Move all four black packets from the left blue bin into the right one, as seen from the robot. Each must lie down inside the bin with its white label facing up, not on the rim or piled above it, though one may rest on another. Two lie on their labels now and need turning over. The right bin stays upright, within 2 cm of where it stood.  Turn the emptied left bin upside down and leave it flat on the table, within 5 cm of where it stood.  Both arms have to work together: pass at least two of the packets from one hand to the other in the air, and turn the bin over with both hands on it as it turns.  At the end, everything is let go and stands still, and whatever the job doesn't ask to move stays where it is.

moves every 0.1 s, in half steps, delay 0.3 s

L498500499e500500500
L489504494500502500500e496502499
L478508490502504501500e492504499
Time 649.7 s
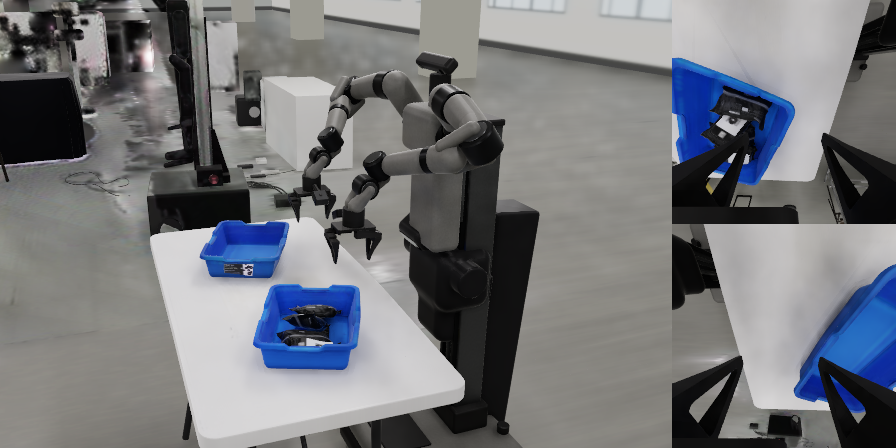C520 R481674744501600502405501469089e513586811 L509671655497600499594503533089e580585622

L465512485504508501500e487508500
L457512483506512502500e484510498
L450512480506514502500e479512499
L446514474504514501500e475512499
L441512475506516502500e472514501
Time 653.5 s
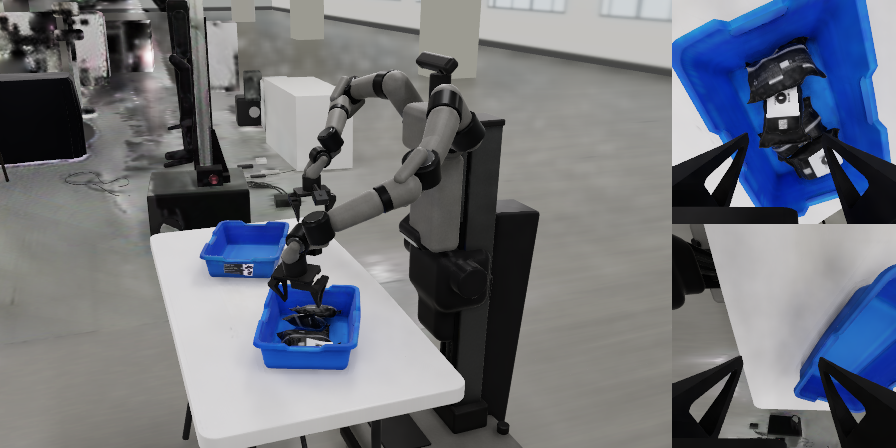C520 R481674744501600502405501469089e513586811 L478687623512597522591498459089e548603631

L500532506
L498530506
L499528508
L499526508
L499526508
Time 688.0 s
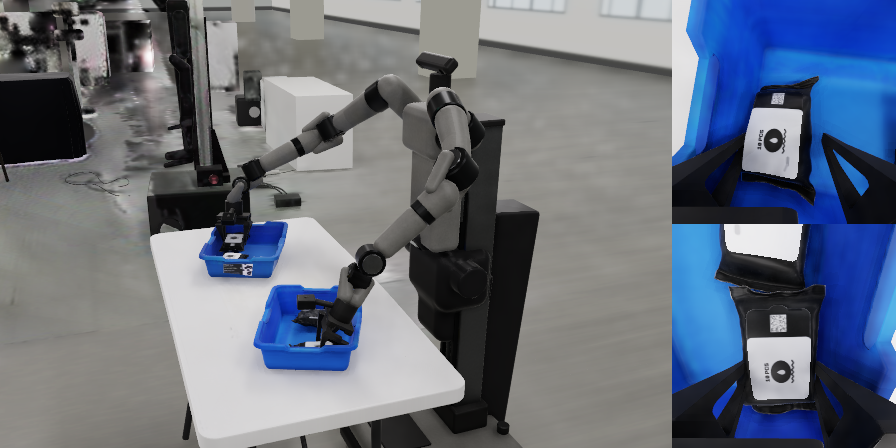C520 R416704767499599484400500505065e496612789 L489705598453588490491506599089e567601624

R509512499 L493496502501500503489
R509512499 L494496500501500503489
R507510498 L495498502501500503489
R504508499 L496498501501500503489
R503504499 L497498501501500503489
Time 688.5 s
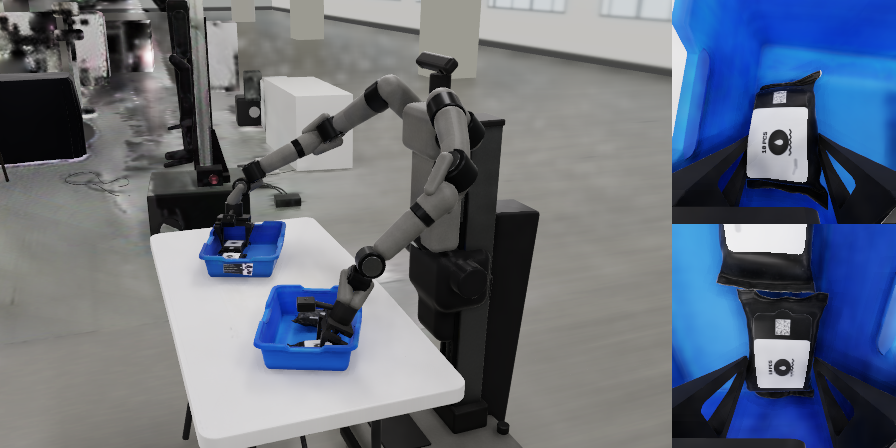C520 R416705766499599484400500505077e496613788 L489706598453588491491506599072e567602624

L498498499502500501489
L501500498500500500494
L501500498500500500494
R500490500 L504494499500500500494
R500480500 L506490500500500500505
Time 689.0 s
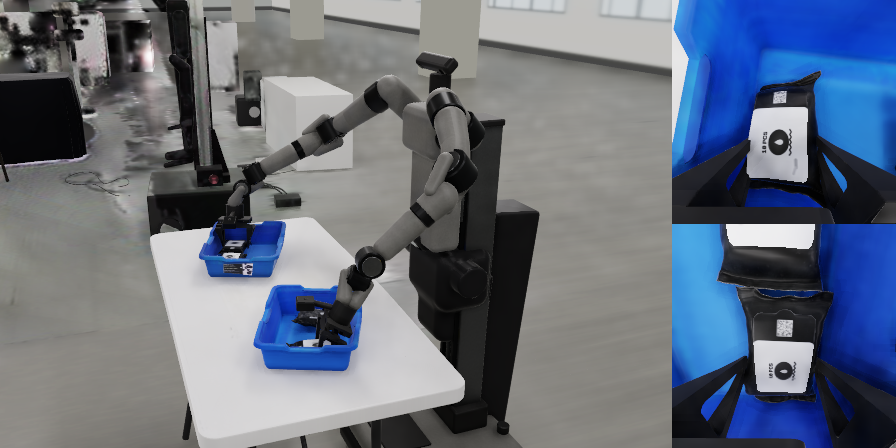C520 R417706766500599483400500505077e496613788 L488706599452587491491505599064e567602624

R498460499 L506478502
R499448504 L510466495
R492428504 L509444493
R492420506 L510432491
R496426505 L506420489
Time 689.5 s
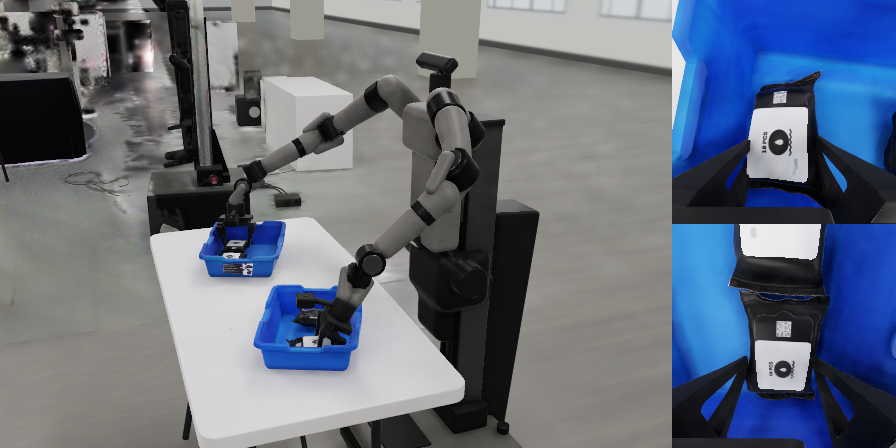C520 R418702765500598483400501503077e497610791 L488703601451587493492503600064e569599623

R496434505 L506416489
R498452506 L506430489
R499464504 L504446489
R503482503 L506474494
R502492501 L505492498
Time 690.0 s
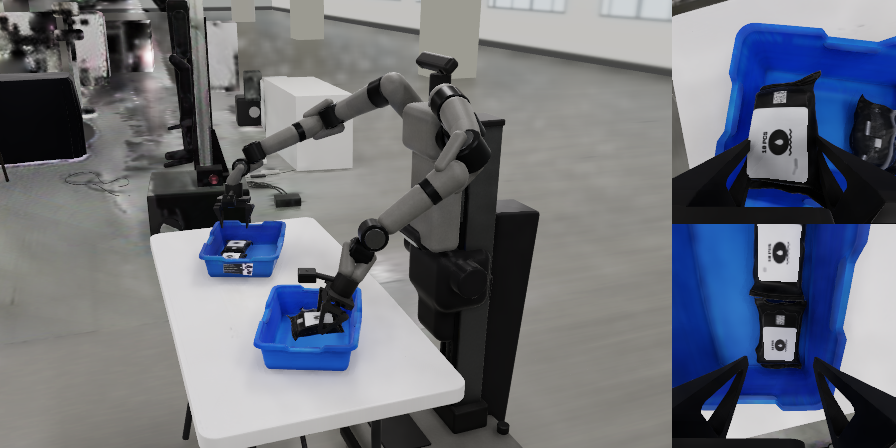C520 R417686766499598483400500504077e498602795 L488686600451587493492504600064e574589623

R502496501 L507500498
R502496501 L505500498
R502496501 L505500498
R502496501 L505500498
R501494498 L505500498
R498496499
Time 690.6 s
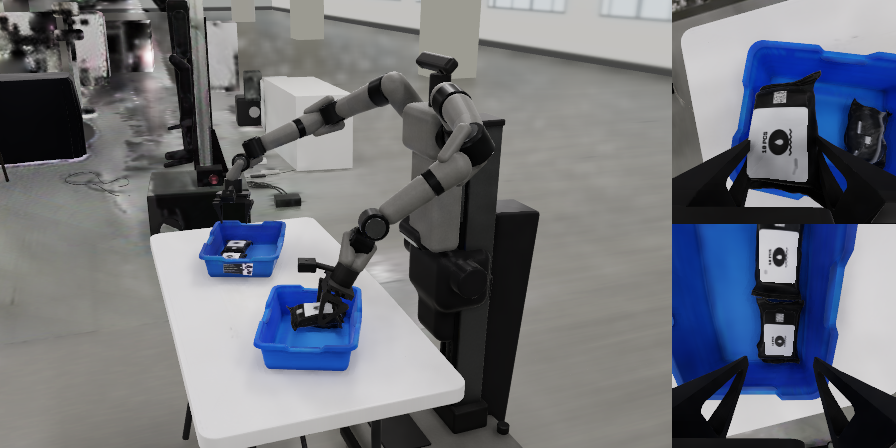C520 R417685766499599483400500504077e498601796 L489683600451587492492504600064e575586623

hold
hold
hold
hold
R507490486496498499513 L496492511500506500500
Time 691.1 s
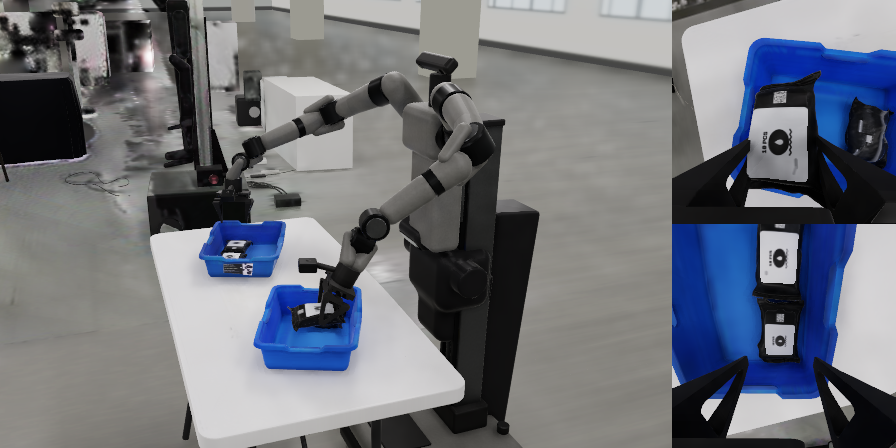C520 R417684766499599483400500504077e498600796 L489683600451587492492505600064e575586623

R515480471492496499513 L489484524501510503500
R521468454488492498507 L482472538502516505500
R520460450486492497500 L479468546502520505500
R521462452486492497500 L481470542503520503500
R522464451488492498500 L481470542505520504500
R525464449486492497500 L481468546502522505500
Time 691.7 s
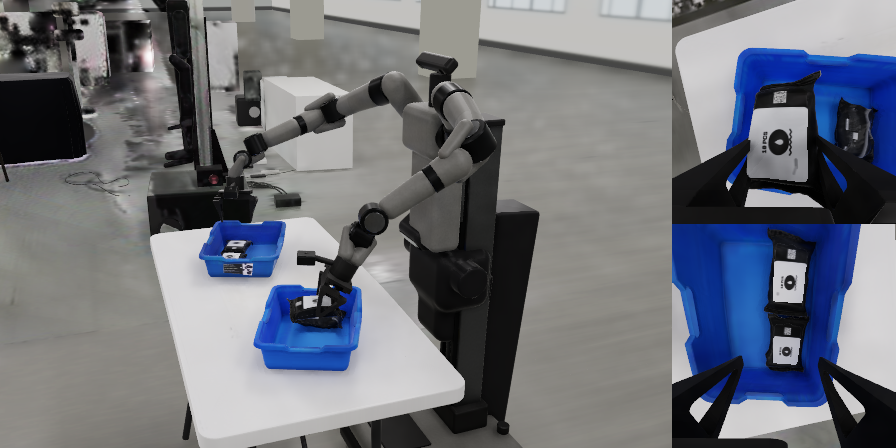C520 R421679757503597475400503499089e499598798 L487678606449586497500504600064e576584623

R525462447486490497500 L481468546502522505500
R525460449486490497500 L479468548504522506500
R525460447485490499500 L479468546504520506500
R523462447485492499500 L481470546502520505500
R521460446485492499500 L481468548502522505500
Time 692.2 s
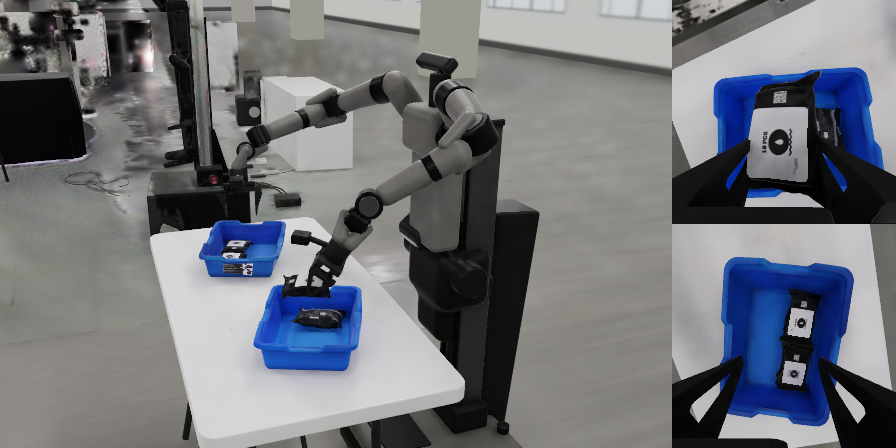C520 R426671745507593465400505492089e500595800 L483672616447584507516502599064e577580624

R522460444484490498500 L478466549504522506500
R522460444484490498500 L478468549505522504500
R522458444484490498500 L478468549503522503500
R523454442484490498500 L477466553502522505500
R523456442485490499500 L477468558504524506500
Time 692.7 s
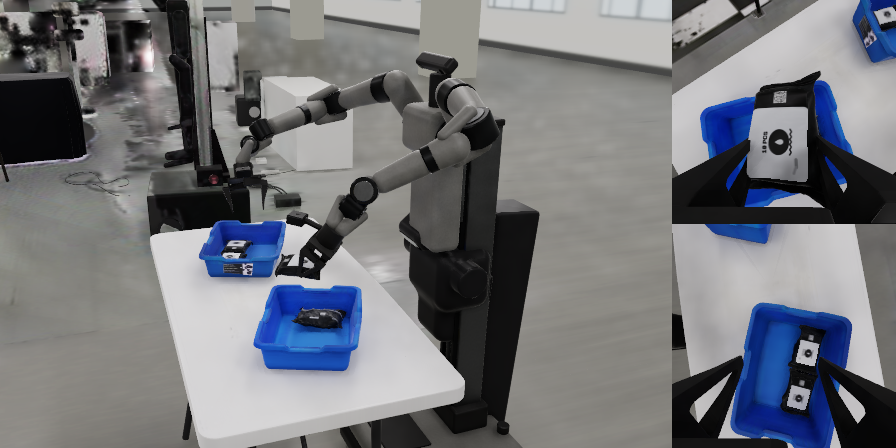C520 R434661730514587453402507483089e501593800 L479663628446582520534500594064e578577625

R524456440484490498500 L475468557504524506500
R525456437484488498500 L476466555504524506500
R524458439484488498500 L473462558504524508500
R526456439484490498500 L471462558504524508500
R527454437484490498500 L473464558504524506500
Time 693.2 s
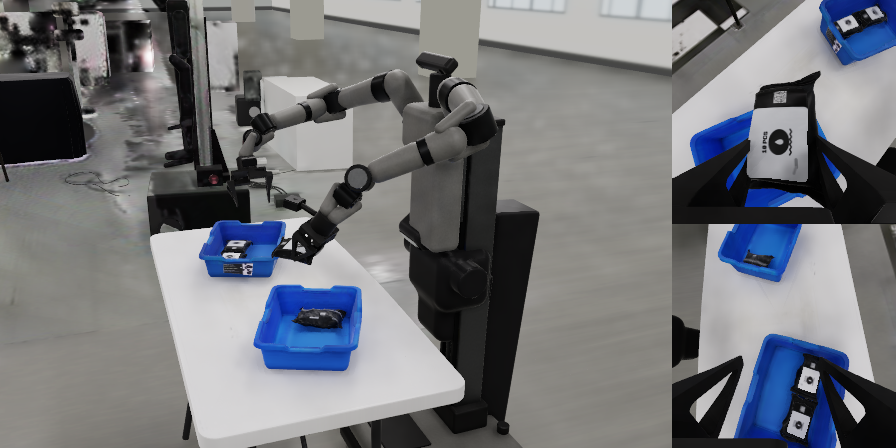C520 R440653718519581444403507476089e500592799 L476658638449581529548498588064e577575625

R524456439484490498500 L473462558504524506500
R524456439483490500500 L475462559504524508500
R526456439484490498500 L475462559506524508500
R524456439484490498500 L477464558506524506500
R522454438481490500500 L475462557504524506500
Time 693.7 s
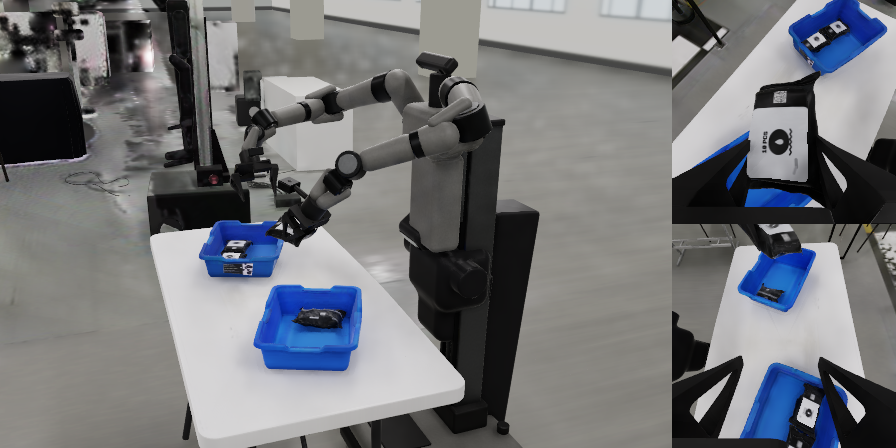C520 R446643704527572436406506467089e498593797 L471650650452578540563498578064e574574626

R527454437481490500500 L475462557504524508500
R525460443484490498500 L475464551504522508500
R519468452487492500500 L481472540502518505500
R515468459487494500500 L483476534501516504500
R507478475491496501500 L482478532501510503500
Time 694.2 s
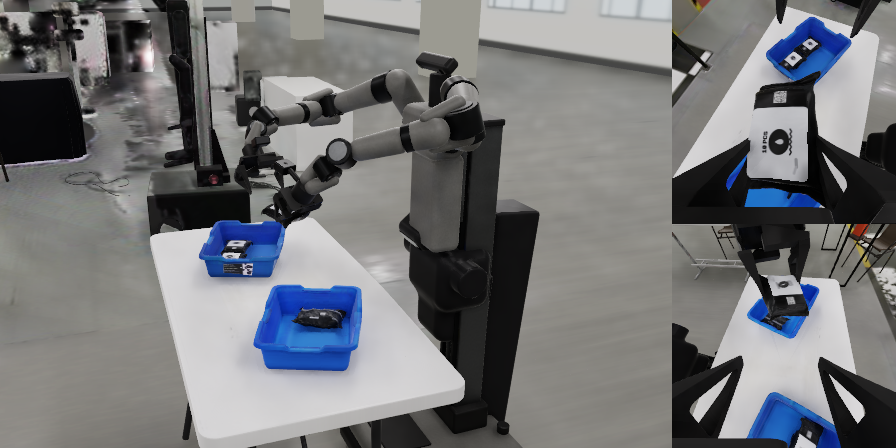C520 R453633690535562430409503458089e496595792 L466642662457574552576499565064e570573627

R500488489 L484478528
R497496497 L482474532
R494496498 L479472535
R494496498 L481476529
R494496498 L483480524
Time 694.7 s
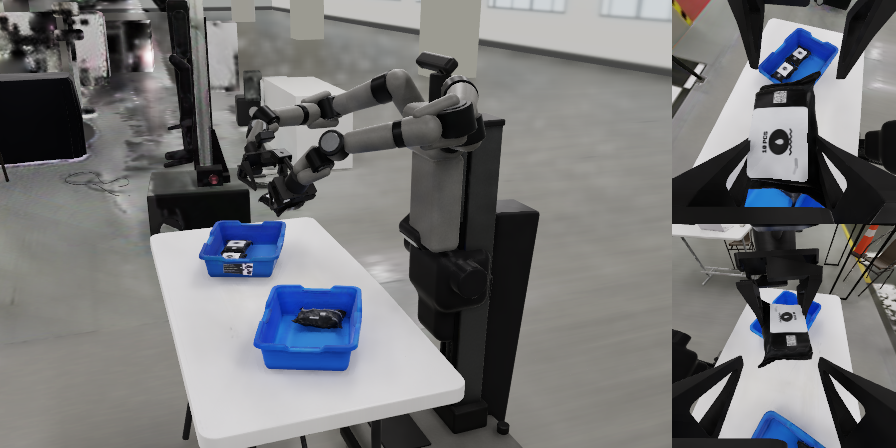C520 R456629683538558428411502454089e495596789 L463637669460573555581499559064e566573628

R496498499 L485484518
L484482522
L487482519
L489488513
L490488511
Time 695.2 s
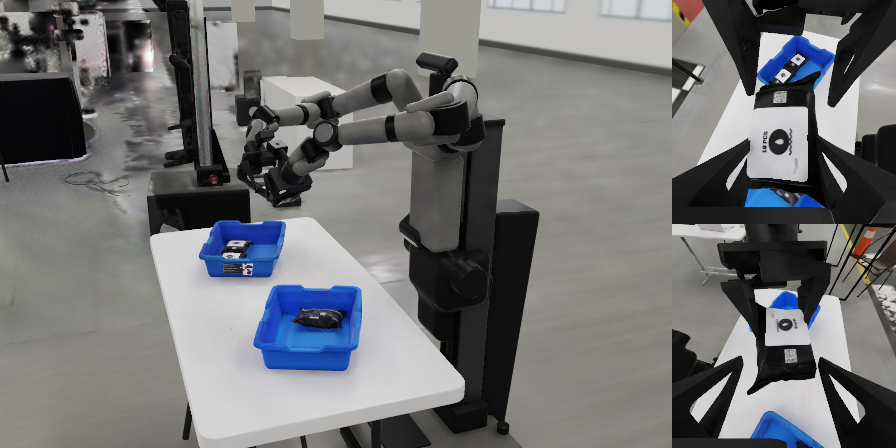C520 R456629683538557428411501454089e495596789 L461633675461573556581499558064e563572630

L489488513
L490488511
L490488511
L488490509
R500500500500500500494 L491492507
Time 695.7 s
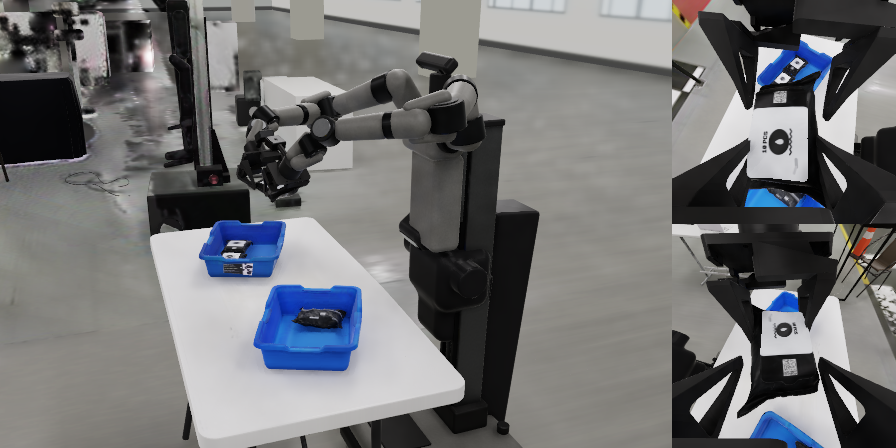C520 R456628683538557427411501454089e495596789 L459631678461573556581499558064e561571631

R500500500500500500494 L494494504
R500500500500500500489 L494496504
R500500500500500500489 L495496502
R500500500500500500489 L495496502
R503500499501500498489 L495496502
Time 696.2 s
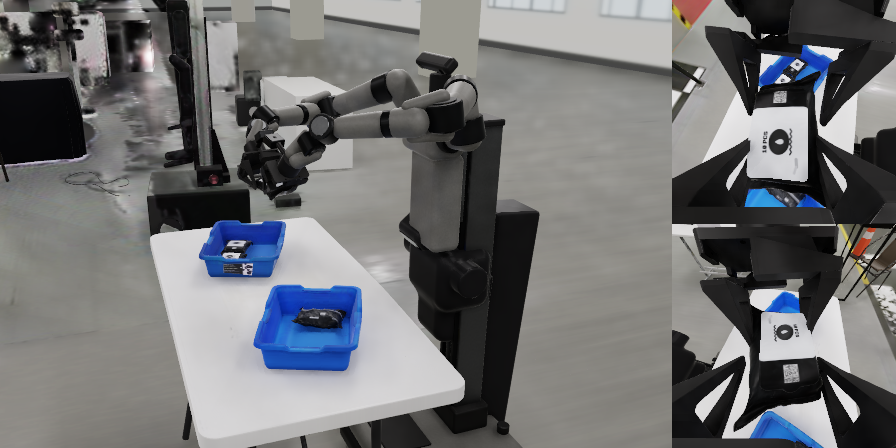C520 R456628683538557427411500454079e495596789 L459630679460573556581500558064e560571631

R504500499501500498489 L496496501
R504502499501500498489 L497496501
R502500501500500500494 L497496501
R502500501500500500494
R502500501500500500494
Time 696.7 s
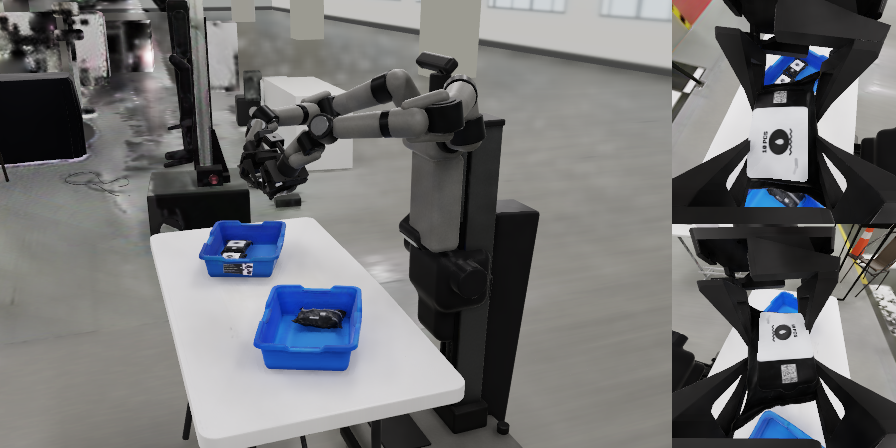C520 R455628683537557427411500455066e495596789 L458630679461573556581499558064e560571631

R502500501500500500505
hold
hold
L498498499500500500527
L498500499500500500527
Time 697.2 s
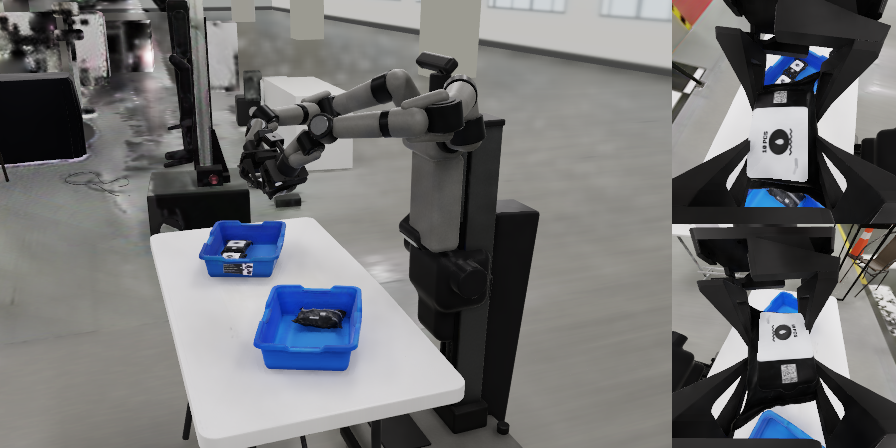C520 R455628683537557427411500455066e495596790 L458629679460573556581500558064e560571631

L502502501500500500517
L508510503
L504506501
L504504501
L503504499
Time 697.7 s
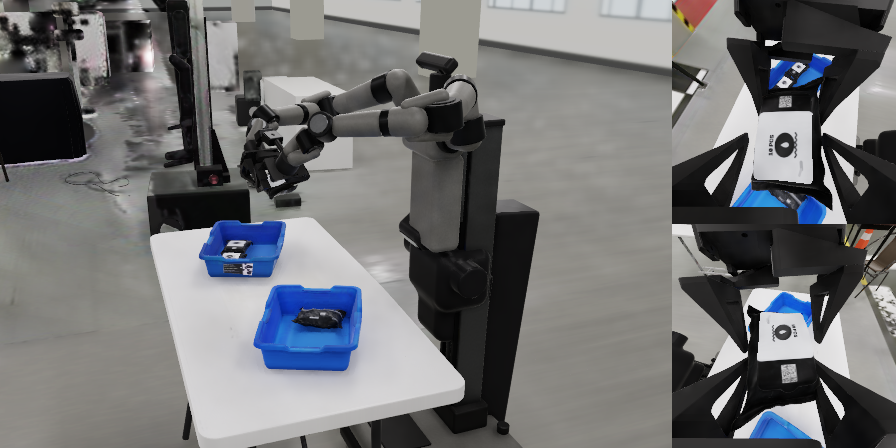C520 R455628683537557427411500455066e495596790 L457628679459572556581501559089e560571631

R494510506 L507496492
R489518513 L512486485
R482536532503504499500 L518500473498494495500
R479552546504506499500 L524516462497490490500
R479550546504506499500 L525526466497490490500
R482550544504508499500 L524540464496488488500
R482550549506510502500 L522554461493484485500
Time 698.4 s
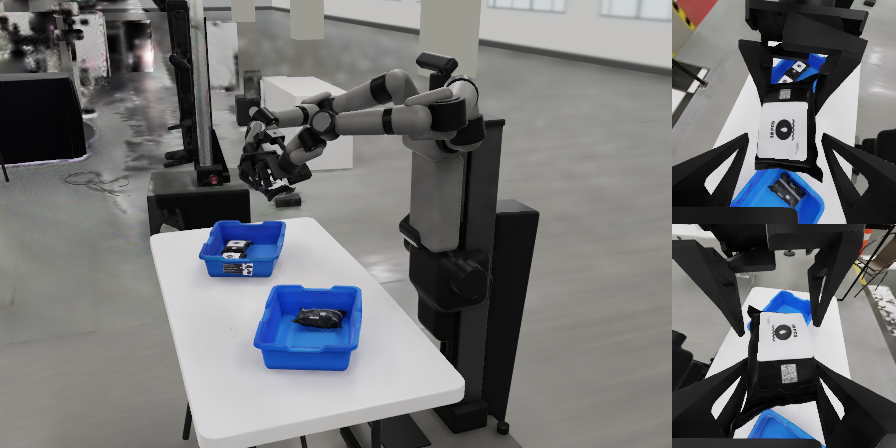C520 R454631686536557426410500456066e495597791 L459628677459573555580500560089e562570631

R480558556508514503500 L526564458493482485500
R486540538504510501500 L518546468495486490500
R487538536504508501500 L520546467496486488500
R483544541503508503500 L522552463495484485500
R481556553506512502500 L527568454493482483500
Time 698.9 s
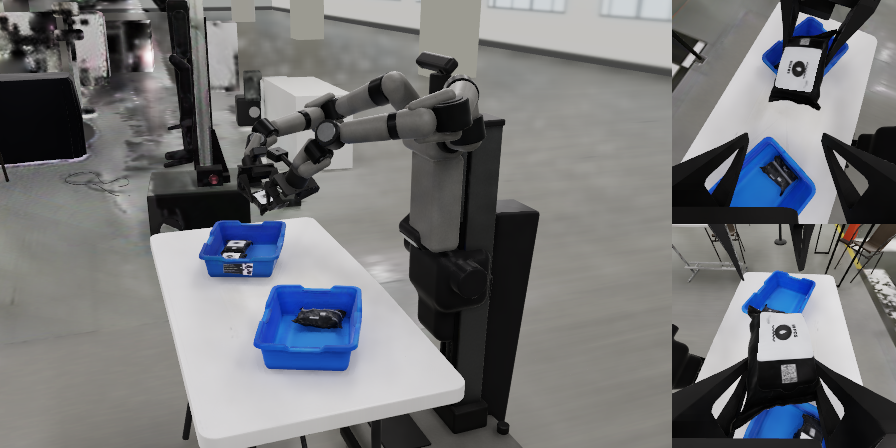C520 R449645699530561427407503464066e499599798 L465639668462580546572495569089e564571630

R488544540504510501500 L519550464496486488500
R486542540504510501500 L517546470496486488500
R482546544506510502500 L522554463495484485500
R478558556508512503500 L526568456493482483500
R484544543506510502500 L522552474496488488500
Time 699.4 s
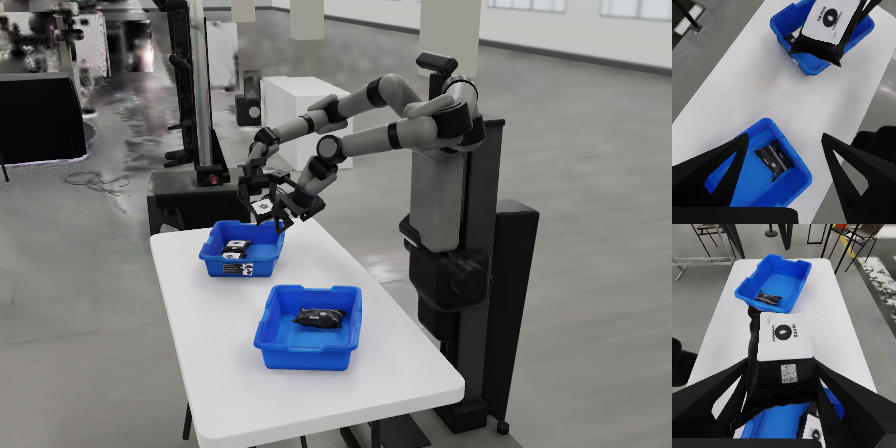C520 R447653707525563426405502470066e501600801 L469650661465585539563491577089e564573629

R486538538504510501500 L517548476496488488500
R484540539504510501500 L520554469495482485500
R484546545506512502500 L525562466493482483500
R483546547508514503500 L528564470493480478500
R484542543508516503500 L523558470492476476500
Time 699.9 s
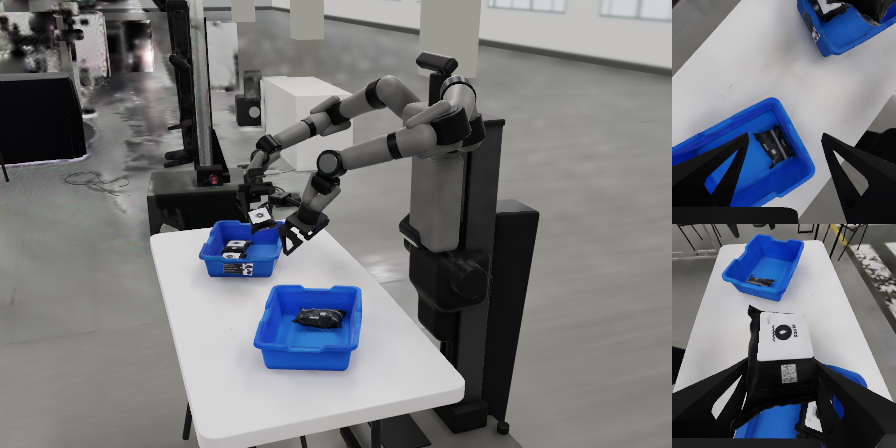C520 R443663716518566427403502478065e503602804 L474661652469590530551489585089e562577629

R484544543508516503500 L520556473490474475500
R486542540508516501500 L519552477491476478500
R490530528506510500500 L510534489497486486500
R492522523506508502500 L508524490498488489500
R491522524506510502500 L507524486495486490500
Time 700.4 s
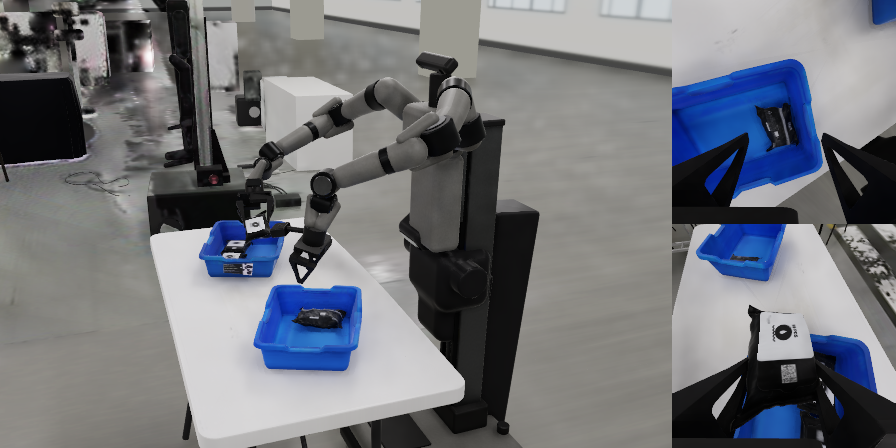C520 R439673726508570429401501490065e505603806 L480676644483597517530489595089e557583629

R493524525506510500500 L507526488495488490500
R495522519504508499500 L509524493497490490500
R495516515502506501500 L506516494498492493500
R495514515 L504512495498494493500
R495512515504504501500 L505512493498494493500
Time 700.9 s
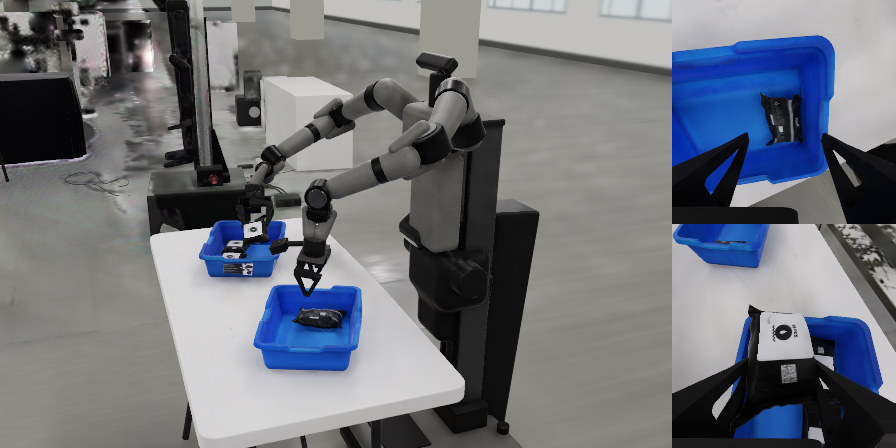C520 R438678731503572431400501497065e506604807 L483683640491599511518490598089e552587631

R495510513504504501500 L501512496498496495500
R496508511502504501500 L504512495498496495500
R496510511 L503510497499494496500
R497512509502504501500 L503508497499494496500
R497508508 L501506498
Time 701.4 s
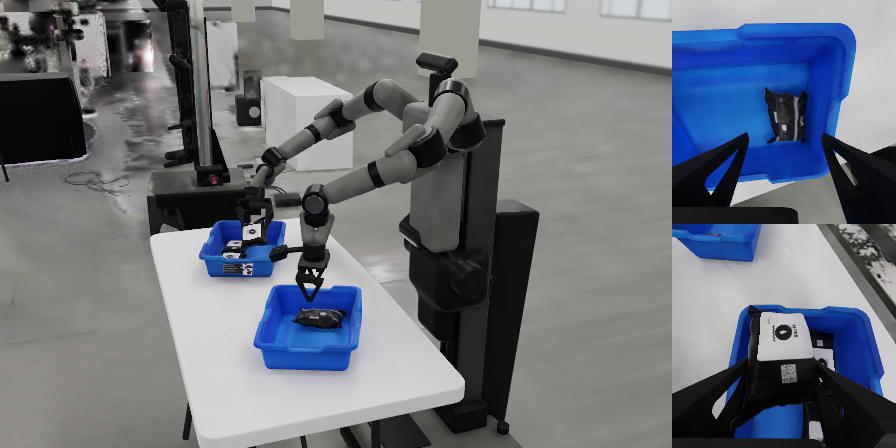C520 R437681733501573432400501500065e506604808 L484685638495599509512492599089e550590632

R499504504 L500504500
R498504506
R498504506
R499502504
hold
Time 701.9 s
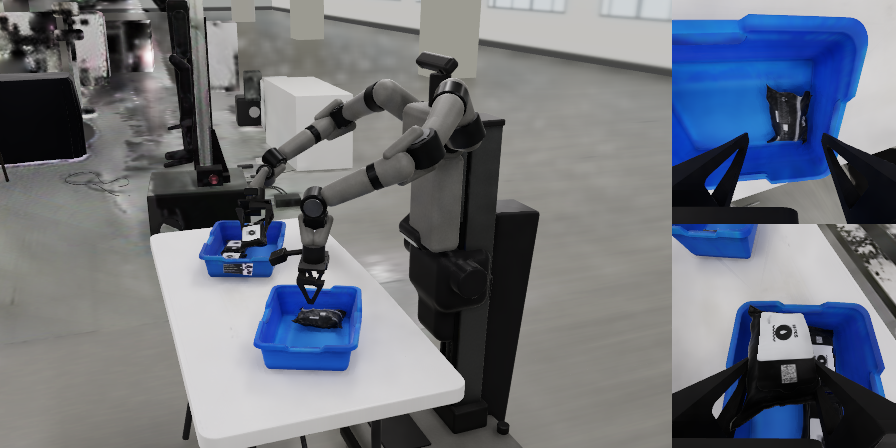C520 R436682734499574432400501502065e507605808 L484686638497600508509492599089e549591632

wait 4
R499512502 L497514503
R501522504 L495526509
R500532506 L493538514
R501534498500498500500 L489542513
R498534493 L488540509
R498536493 L493536508
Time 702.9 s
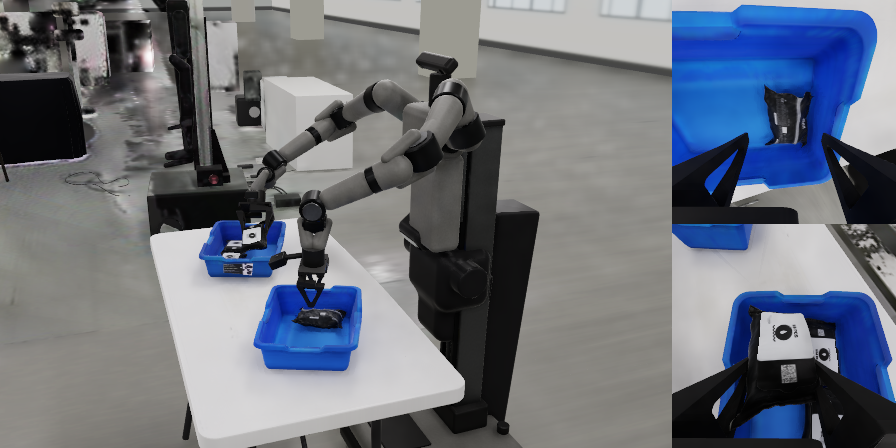C520 R437686737499575434400501503065e507606808 L484690639498600509509492599089e548593633

R500540494 L495532507
R500542494 L496530505
R499534491 L495526502e488506510
R500526489 L496526505e488506510
R499522491 L497522508
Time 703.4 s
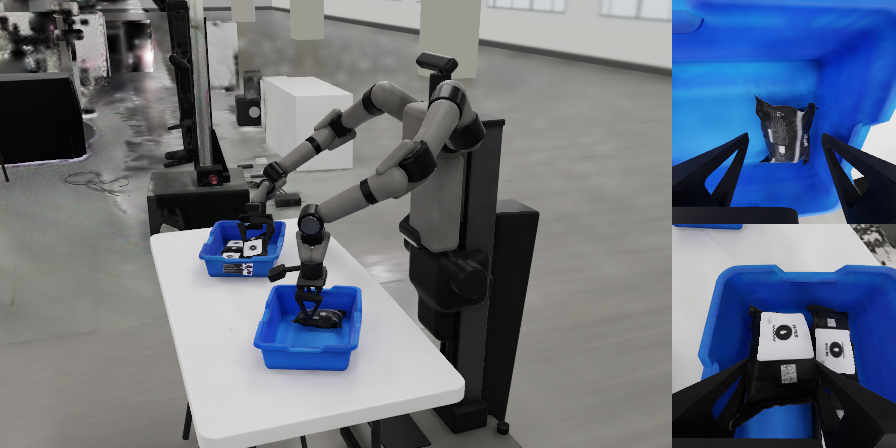C520 R437696738499576435400501503065e506612805 L483699640498600508509493599089e545599635

R498522495 L494520506
R502524501 L498522506
R507526505 L498520506
R507520505501498498515 L496510505504502501494
R506512502501498498515 L494502504503502503494
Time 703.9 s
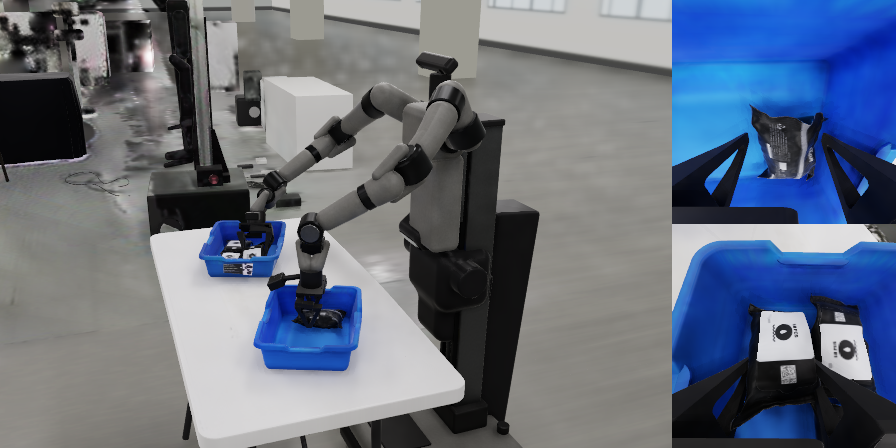C520 R435702737498575434400500502065e506617803 L483705640498600507509493599089e543601637

R505504498498498499509 L495498502501500503489
R504500495 L496498501499500502489
R503500497 L496498499499500502489
R501498496 L498498499499500502489
R499498496 L498500499500500500494
